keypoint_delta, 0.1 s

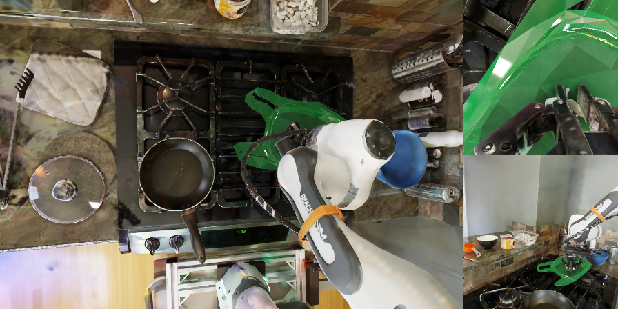R 332 698 18, 0 100 0, -49 0 87, 20. Camera 770, 21 98 -1, 98 -21 0

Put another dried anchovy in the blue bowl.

R499499499491500517511500483
